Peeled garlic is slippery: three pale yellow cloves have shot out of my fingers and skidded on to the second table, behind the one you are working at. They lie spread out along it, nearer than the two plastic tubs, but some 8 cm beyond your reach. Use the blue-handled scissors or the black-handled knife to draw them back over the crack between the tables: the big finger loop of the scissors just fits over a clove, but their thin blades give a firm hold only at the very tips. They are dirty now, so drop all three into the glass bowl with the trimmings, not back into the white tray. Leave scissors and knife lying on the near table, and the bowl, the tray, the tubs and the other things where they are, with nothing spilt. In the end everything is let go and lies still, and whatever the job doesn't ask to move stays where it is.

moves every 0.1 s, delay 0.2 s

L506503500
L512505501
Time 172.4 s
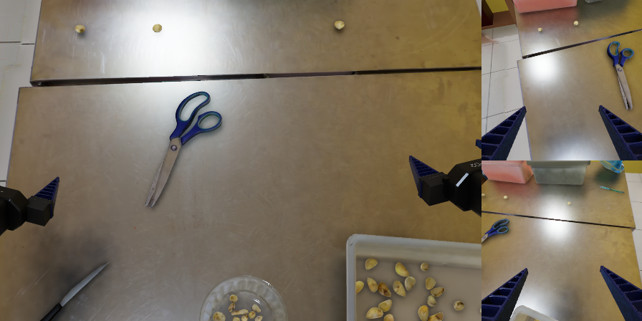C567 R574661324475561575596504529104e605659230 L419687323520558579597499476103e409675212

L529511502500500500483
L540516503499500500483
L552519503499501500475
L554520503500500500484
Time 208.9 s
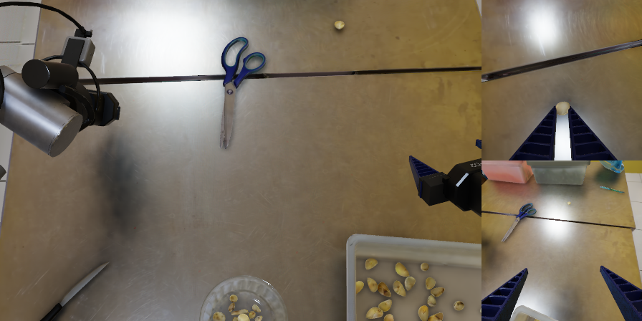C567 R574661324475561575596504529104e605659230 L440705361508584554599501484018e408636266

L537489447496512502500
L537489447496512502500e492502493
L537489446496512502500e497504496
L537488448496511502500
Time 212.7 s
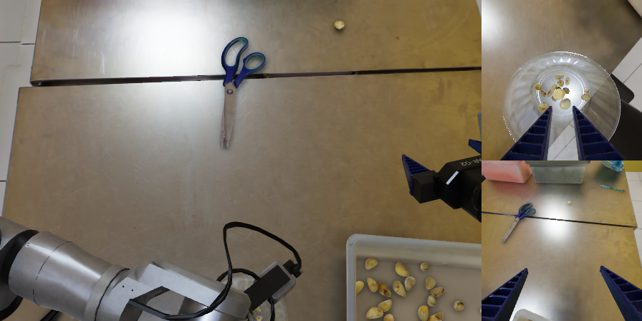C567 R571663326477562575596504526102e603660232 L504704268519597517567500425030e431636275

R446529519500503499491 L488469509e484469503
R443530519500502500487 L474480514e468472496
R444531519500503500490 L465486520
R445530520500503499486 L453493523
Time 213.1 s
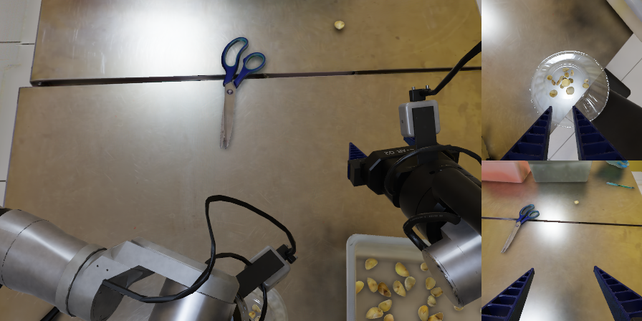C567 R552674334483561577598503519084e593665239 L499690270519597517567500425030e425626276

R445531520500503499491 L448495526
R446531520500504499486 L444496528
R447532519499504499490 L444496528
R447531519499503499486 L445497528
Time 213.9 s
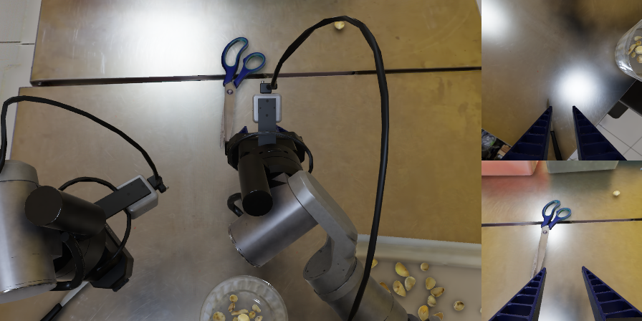C567 R507700351494560580600502505049e556670254 L455685292519597517566500424030e388614251

R473521511500501498495 L475498513
R484518507500501499495e487488512 L484499509
R490516504e496489512 L488499507
R499512503 L494500503
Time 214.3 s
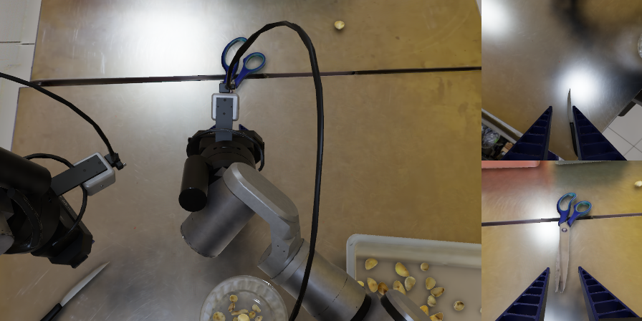C567 R496707355497560580600501503042e547666259 L445685297519597517566500425030e385612246

R500510501 L498500501
R500505500
R500502499e502495505
Re502495505
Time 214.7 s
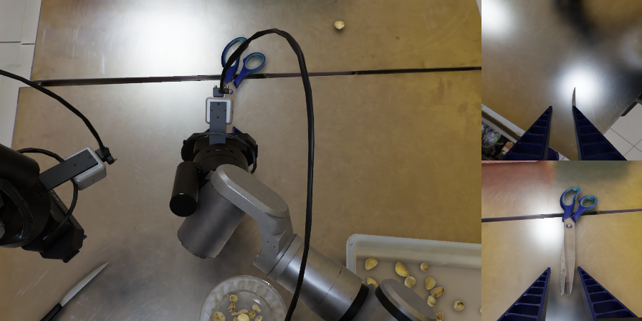C567 R495712357497560580600500503040e547664261 L443685299519597517566500425030e384611245

R501498502
hold
hold
hold
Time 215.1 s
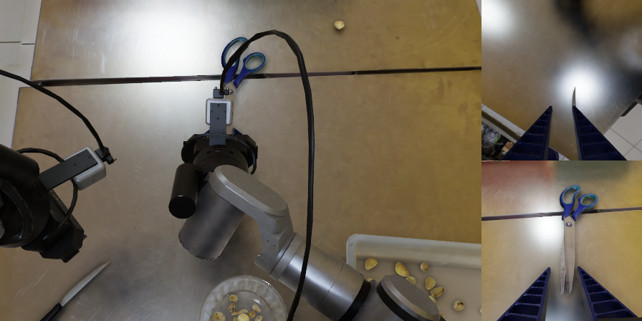C567 R495712356497560580600500503040e547663262 L443685299519597517567500425030e384611244

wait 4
R502504506
R504506511
R506507514500501499500
R505506515e497486512
R503506509e500488511
R504504504
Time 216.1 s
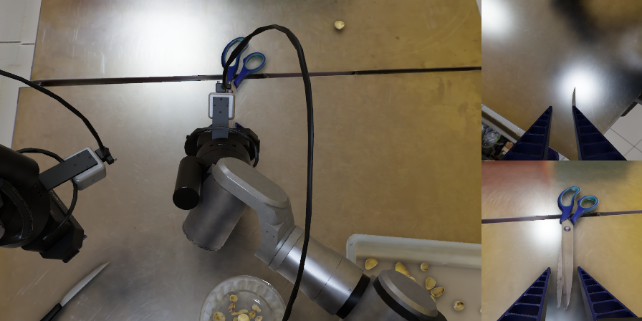C567 R496715361497560580600501502040e546661264 L443685299519597517566500425030e384611244

R501505499
R500505500
R500504500500500500460e501496504
R500502499499500500460e502495504
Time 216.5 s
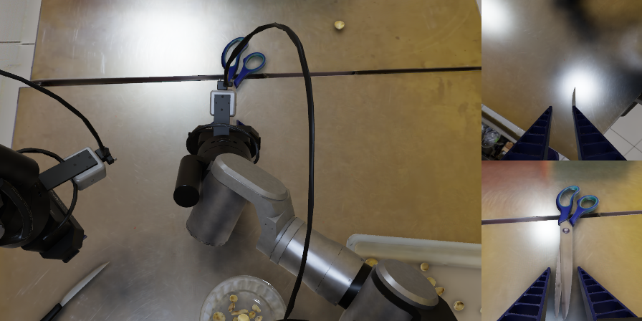C567 R497716363498560580600500502040e546658266 L443685299519597517566500425030e384611244

R501501499499500499474
R501501499500501500477
R501501499500500500477
R501501499500500500477
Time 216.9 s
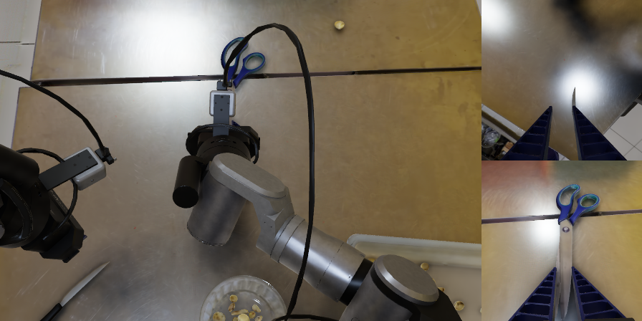C567 R496716362498560580600500502023e546657267 L443685299519597517566500425030e384611244

R501498500
R500495500
R500487500
R500481501
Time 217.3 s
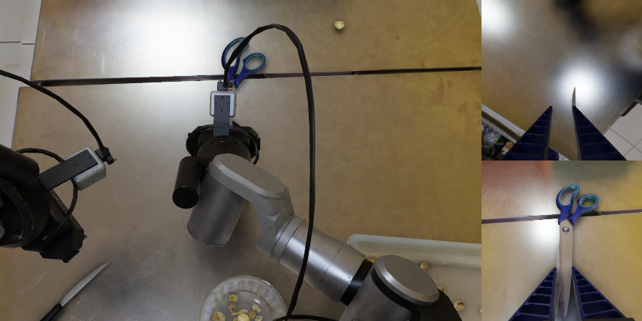C567 R497716362498560580600500502023e547657267 L443685299519597517566500425030e384611244

R499474502e509487511
R498472502e509485512
R498480503
R497492501
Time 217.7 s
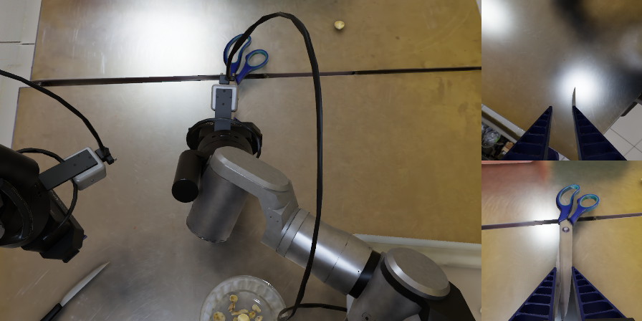C567 R497710362499561579600500501023e549655269 L443685299519597517566500425030e384611244

R500498501
R500498501
R500498501
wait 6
R504500502
R508499504500499500490
R517500508499498500490
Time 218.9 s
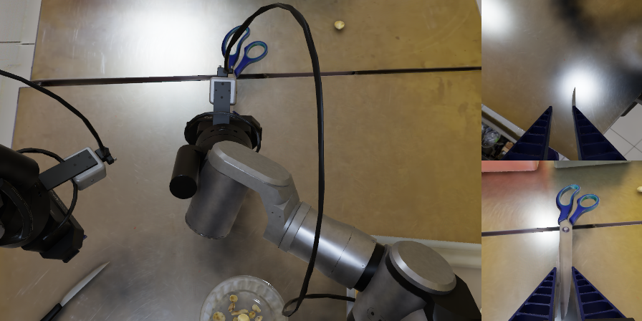C567 R497706363498560580600500502023e552653271 L443685299519597517566500425030e384611244

R524500511
R536500517500498500490
R541499520500496500490
R551499524499497500490
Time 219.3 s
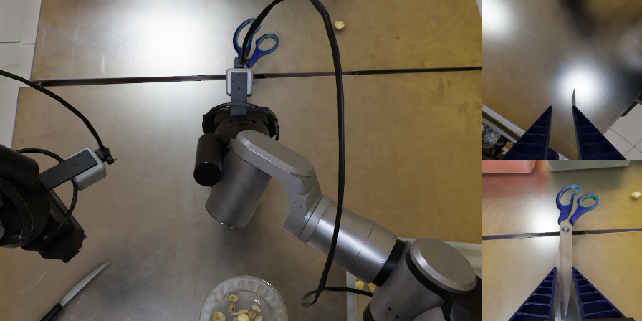C567 R506705368495560580600500506023e559651272 L443685299519597517566500425030e384611244

R552498525499497501490
R551499524499497500490
R547499522499497500490
R538498520
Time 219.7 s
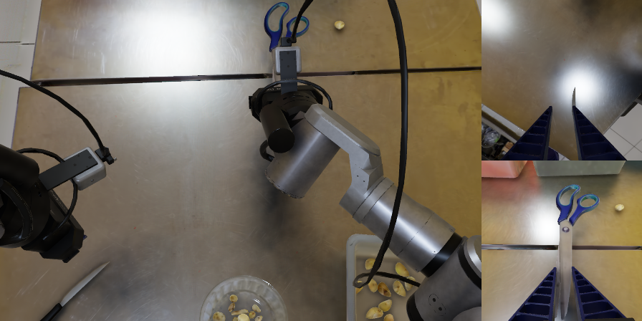C567 R526704378490561579599500513023e570647272 L443685299519597517566500425030e384611244

R535497518500499500490
R525499513
R523499510500500500490
R514501506
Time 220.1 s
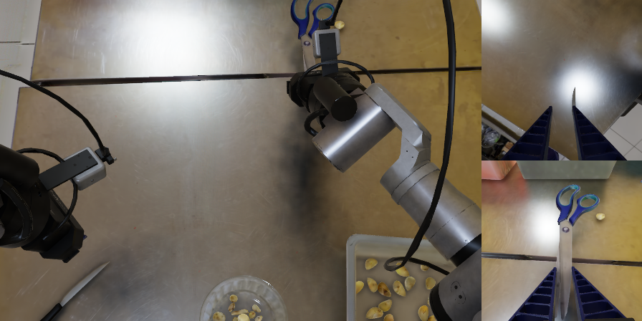C567 R539703385488561578599499516023e574643273 L443685299519597517566500425030e384611244

R512500505
R506501503
R503500501
hold
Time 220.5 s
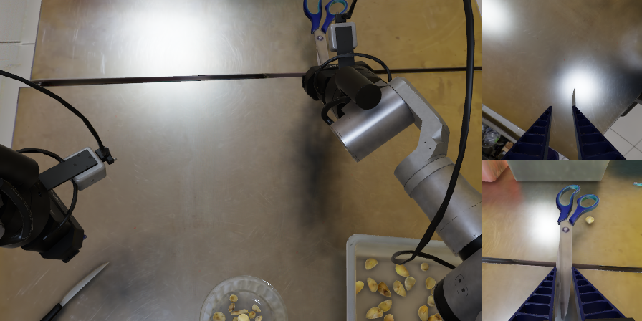C567 R543703387487561578599500516023e575642274 L443685299519597517566500425031e384611244

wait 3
R507512498500499501490
R514523496
R515527496
R506522498
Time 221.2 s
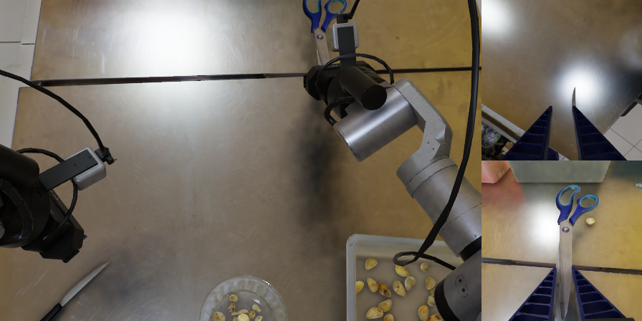C567 R545707387486561578598501518023e574643273 L443685299519597517566500425031e384611244

R498516499
R501514499
R501511497
R499508496
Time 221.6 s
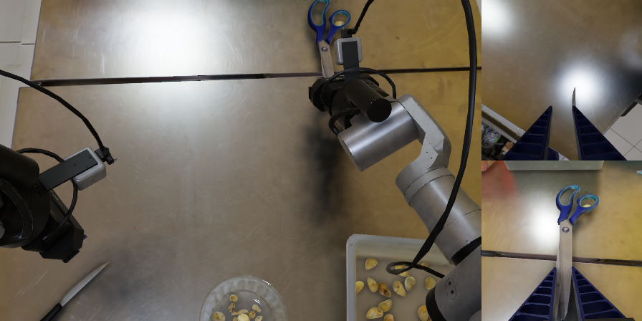C567 R547713386486561578598500517023e573645272 L443685299519597517566500425031e384611244

R494505489
R490502483500501500490
R486501474
R482500469500501501490
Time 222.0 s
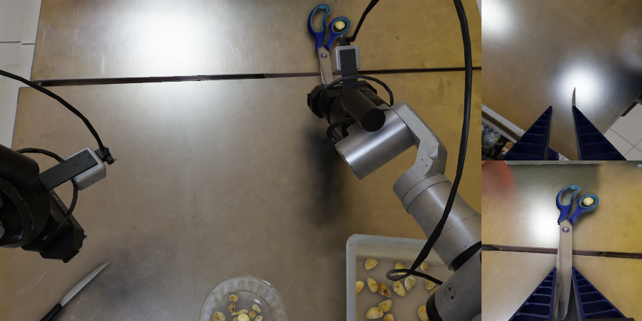C567 R546715384487561578599500516023e575647271 L443685299519597517566500425031e384611244

R484501472
R483500472500501501490
R485500469
R484501472500501501490
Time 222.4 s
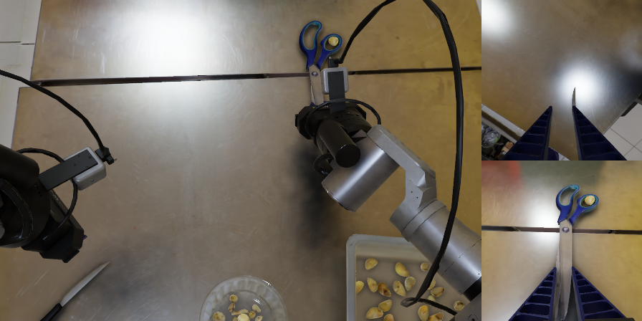C567 R541715371490561578599500513023e582653264 L443685299519597517566500425031e384611244

R485500472500502500490e501516484
R484500469e500518483
R482501471499501502490
R485501472499502501490
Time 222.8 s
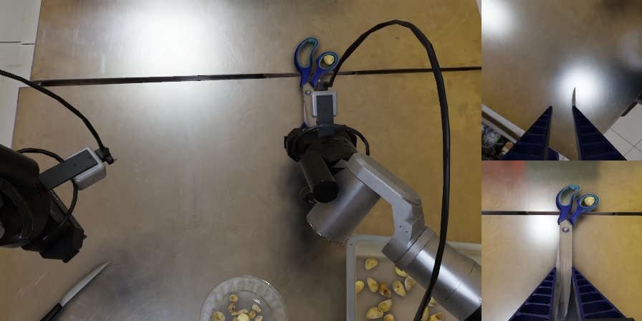C567 R535715359492561579599499511023e584658258 L443685299519597517566500425031e384611244

R484500469
R483501471500501501490
R486501476
R488501477
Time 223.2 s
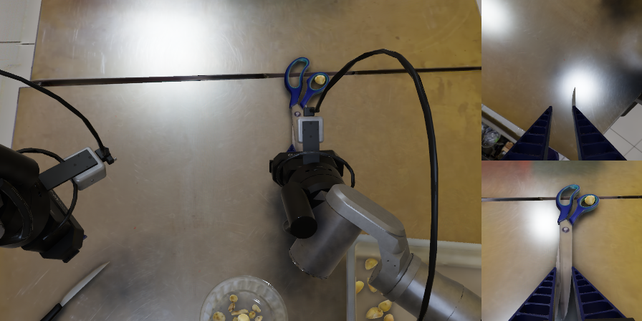C567 R529715348494561579600500508023e583663253 L443685299519597517566500425031e384611244

R490501482500501500490
R492501487
R496496495
R500490500
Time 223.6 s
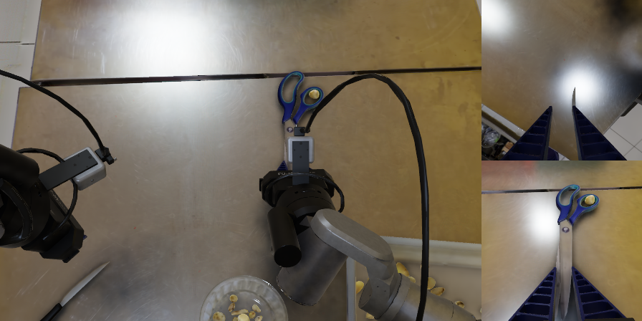C567 R526715341495561579600500507023e583665250 L443685299519597517566500425031e384611244

R501481502
R500474502
R498472502
R499473502
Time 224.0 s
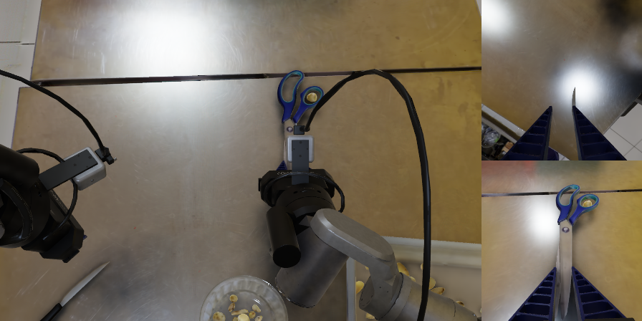C567 R526711340495562579600500507023e583665251 L443685299519597517566500425031e384611244

R499483502e499499501
R500493501e498502498
hold
hold
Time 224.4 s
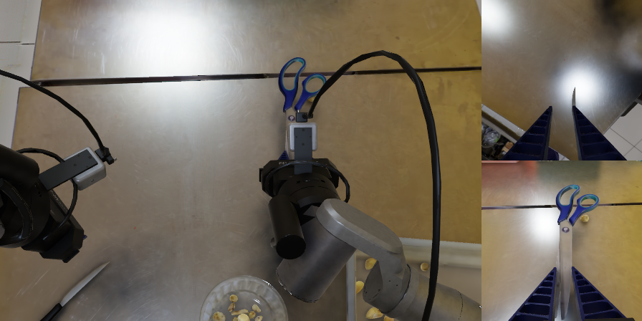C567 R526702341495561579600500507023e584663253 L443685299519597517566500425031e384611244

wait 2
R497502499500498501490
R494503498500497500490
R489505495500494500490
R483507493500491500490
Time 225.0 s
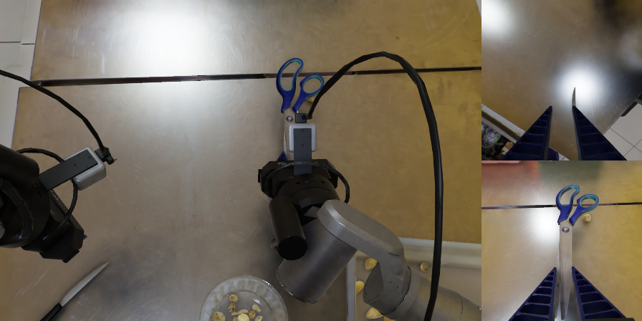C567 R525703341493561579600500509023e584663252 L443685299519597517566500425031e384611244

R480511491500489500490
R479513490500488500490
R484516491500490500490
R489519494500493499490
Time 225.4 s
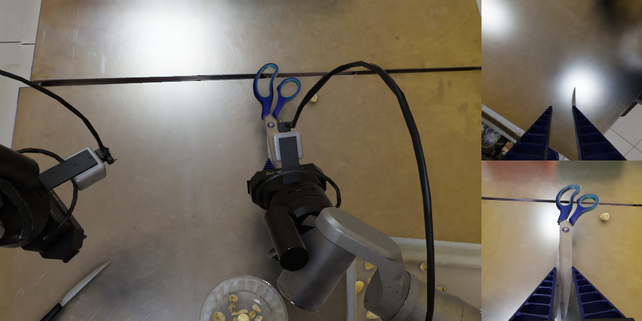C567 R518705338482560578598501522023e585664251 L443685299519597517566500425031e384611244

R496521497500496499490
R499521498
R501516499
R500511499
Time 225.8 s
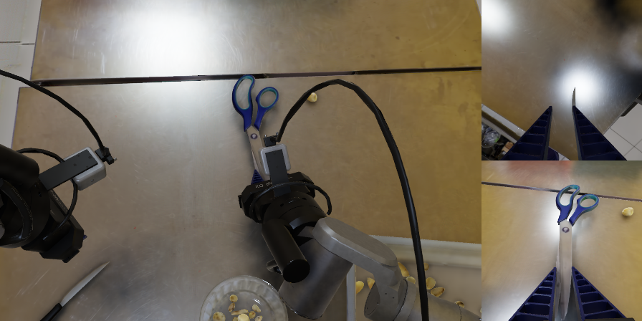C567 R513712336475560576595500531023e585665250 L443685299519597517566500425031e384611244

R500506500
R501506499
R500504499500500500517
R500503499500500500517
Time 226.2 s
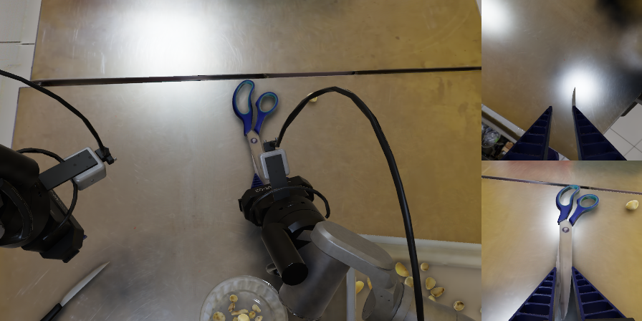C567 R513715336475560576595500531023e585666249 L443685299519597517566500425031e384611244

R500502499499500500514
R501502499
hold
hold
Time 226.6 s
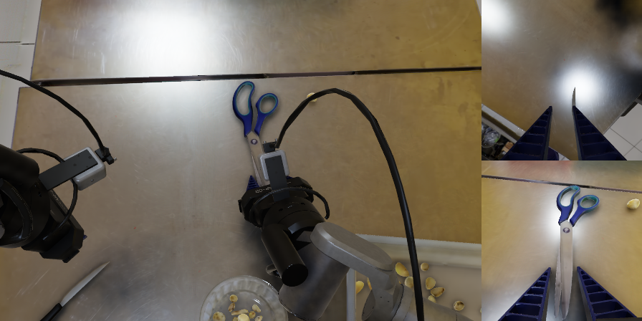C567 R513716336475560576595501531039e585666248 L443685299519597517566500425031e384611244

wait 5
R500494500
R500488500
R499481503
R501480506500501501500
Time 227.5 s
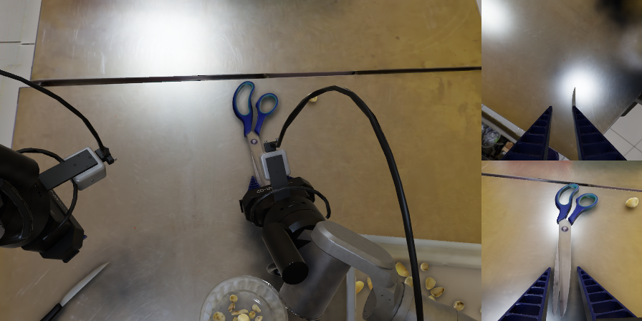C567 R514715335476561575595500531039e585665249 L443685299519597517566500425031e384611244

R510482519499503500500
R517485531498504500500
R527489544497507499500
R531492551497508499500
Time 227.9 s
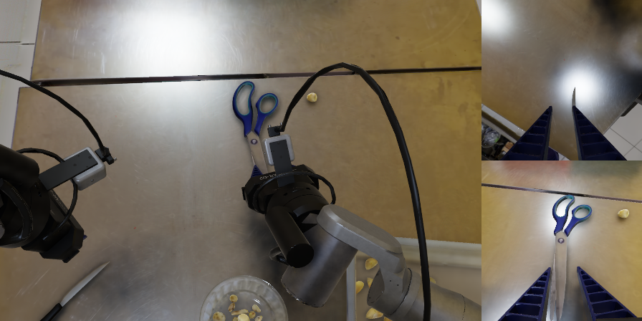C567 R516709340477562575596501529039e585662253 L443685299519597517566500425031e384611244

R532494552497508499500
R530496549496508499500
R526497543496507500500
R522497539497506500500
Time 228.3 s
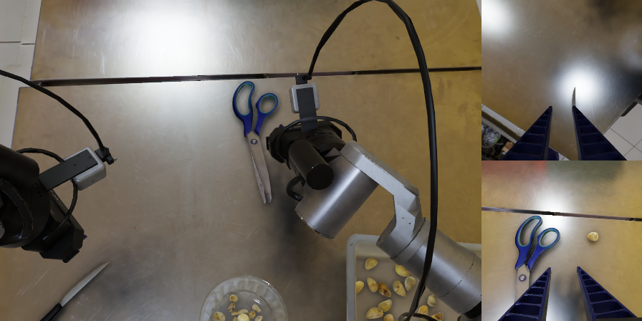C567 R530707362487568572598500518039e581654264 L443685299519597517566500425031e384611244

R518500530498505500500e480491514
R514501525498504500500e481493511
R509507515498503500500
R505508509
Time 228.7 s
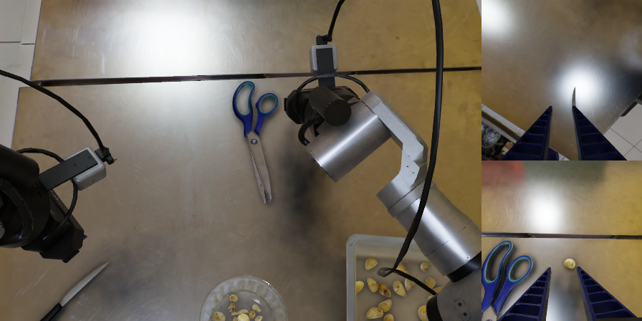C567 R537707375492571570599500511039e574649270 L443685299519597517566500425031e384611244

R501510503
R499508501
R498504500
R498502500
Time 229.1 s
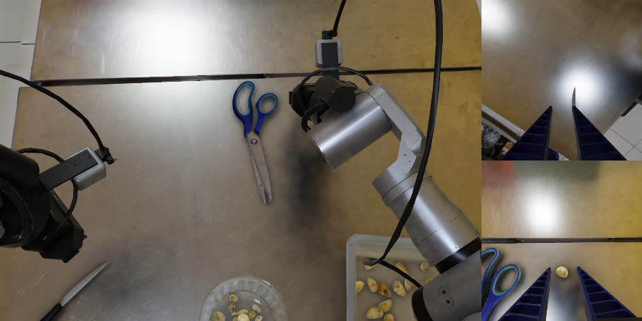C567 R539710377493571570600500510039e571648271 L443685299519597517566500425031e384611244

hold
hold
hold
hold
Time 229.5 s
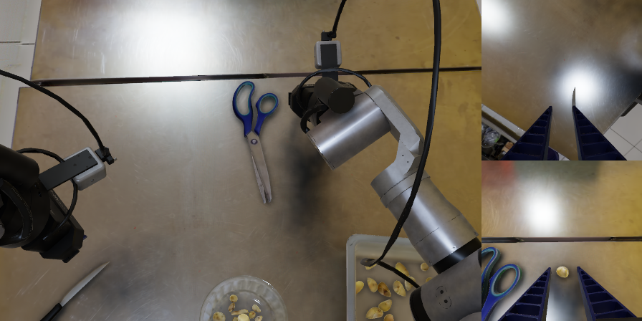C567 R539710377493571570600500510039e571649271 L443685299519597517566500425031e384611244

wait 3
R500505499
R500511499
R501514498
R501512498
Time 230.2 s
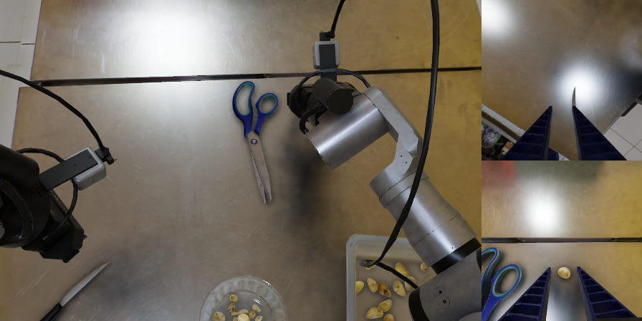C567 R538711377493570571599500510039e570649271 L443685299519597517566500425031e384611244

R501508499
R501506499
R501504500500500500494
R500502499500500500494
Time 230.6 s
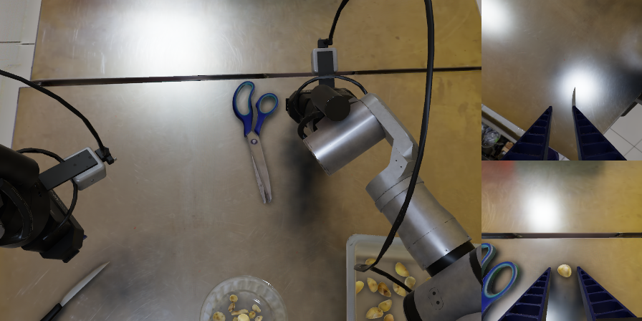C567 R538715377493571570600500510039e569650271 L443685299519597517566500425031e384611244

R500501499500500500488
R500501499500500501488
R501501500500500501488
R501500500500500500488
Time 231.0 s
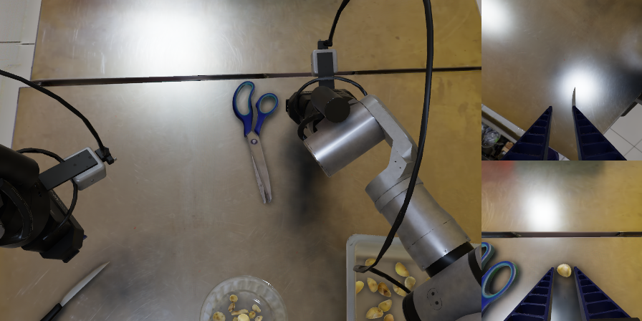C567 R538716377493571571599500510028e569650271 L443685299519597517566500425031e384611244

R501499500500501500488
R501499500500501500490
R499499501500500500494
R500499501500500500494
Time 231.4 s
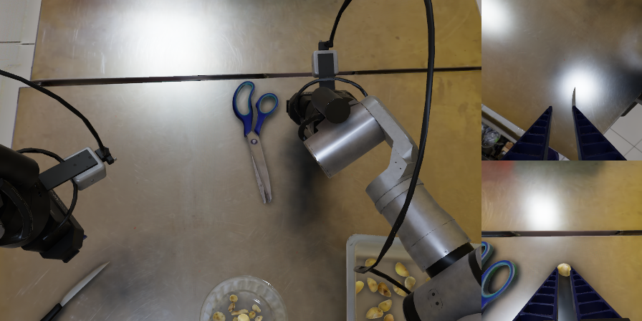C567 R538716377493571570600500510018e569650271 L443685299519597517566500425031e384611244

R500494500500500500494
R499488500500500500504
R499476501
R499467501
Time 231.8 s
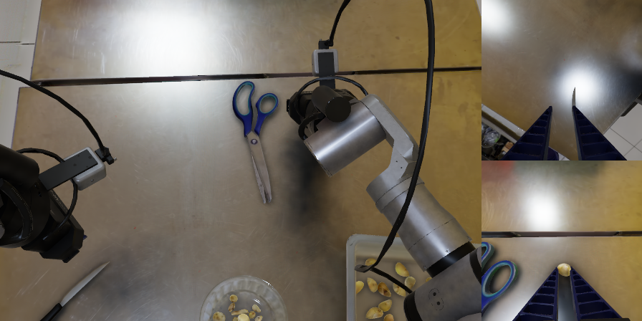C567 R538715377493571570600500510018e570650271 L443685299519597517566500425031e384611244

R499477502
R498492501
hold
hold
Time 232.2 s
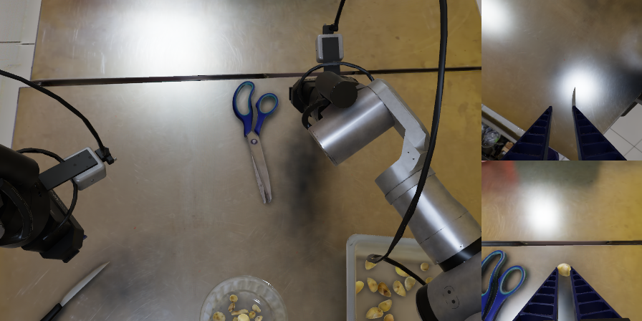C567 R538706377493571571600500510018e572647272 L443685299519597517566500425031e384611244

R497499492499499500500
R495498485498498500500
R491495470495496499500
R487492457493495498500
R482489448493493497500
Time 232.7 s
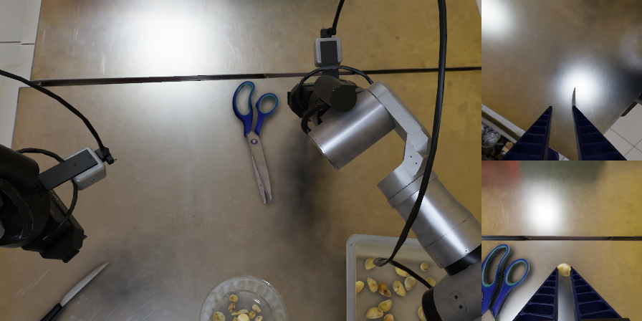C567 R537705371492573567599500512018e576648270 L443685299519597517566500425031e384611244

R480490444492492497500
R480489443492492497500
R481488443492493497500
R481489443492493497500e504504495
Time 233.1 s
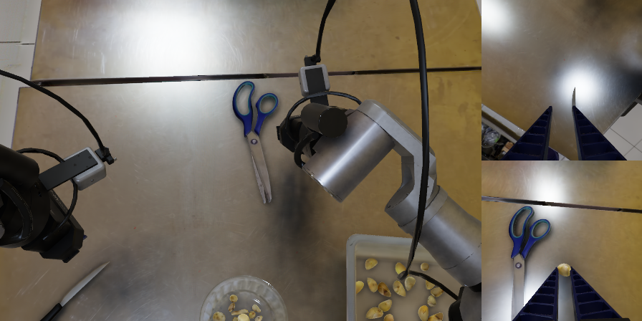C567 R530700348489581557598498521018e582648267 L443685299519597517566500425031e384611244

R481489443492492497500e501503497
R481488443492493498500
R482487444492493498500
R481488444492492498500
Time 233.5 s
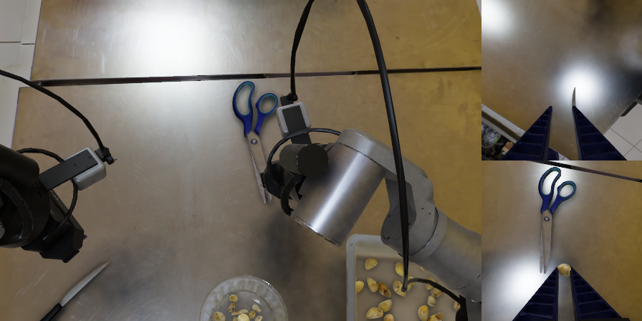C567 R524696327488587547595497530018e584649266 L443685299519597517566500425031e384611244

R480489445493492498500e496487511
R480491444493493498500e494484513
R483492445493492496500
R482495445493492497500
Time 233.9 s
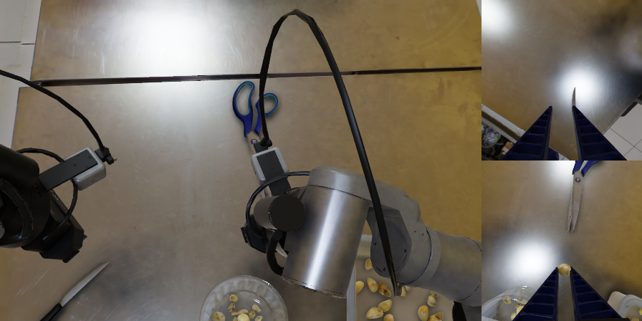C567 R517692303487593534592499539018e582646268 L443685299519597517566500425031e384611244

R483496447494493498500e485479516
R486499455495494497500e485482514
R488501462496494497500
R491509470496495498500
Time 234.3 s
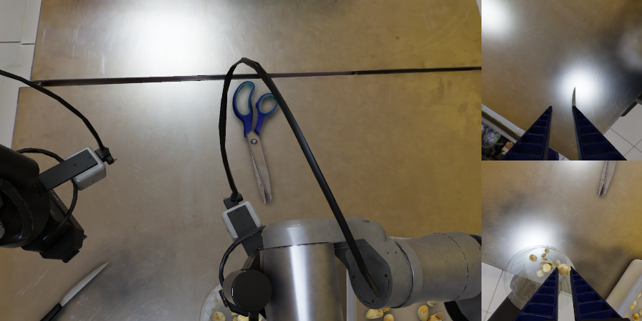C567 R510690281488596523588500547018e576641274 L443685299519597517566500425031e384611244

R493516477497497499500e494496503
R496527486e502496501
R500533495
R502531498
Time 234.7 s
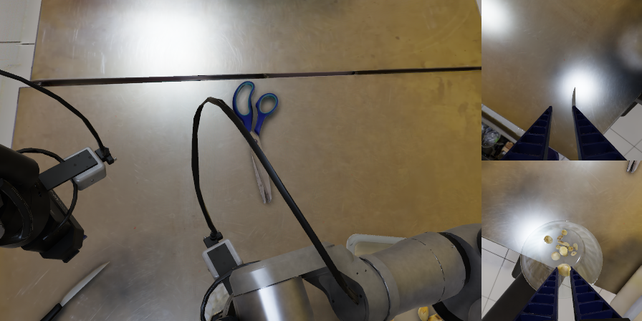C567 R506695269488598518586501551018e572640276 L443685299519597517566500425031e384611244

R503527498e505498499
R502518499e504489503
R503511502
R501505502500500499514
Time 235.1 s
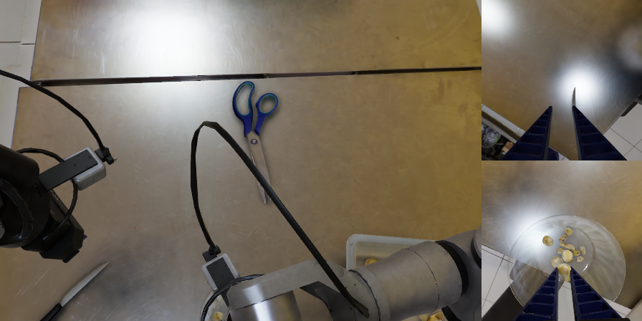C567 R506706268488598517586501552018e573641275 L443685299519597517566500425031e384611244

R501502501500500500514
R500501500500500500510
hold
hold
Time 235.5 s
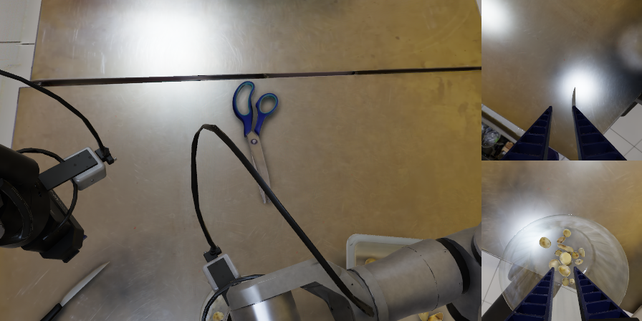C567 R506708268489598518586501552030e573639275 L443685299519597517566500425031e384611244

hold
hold
hold
hold
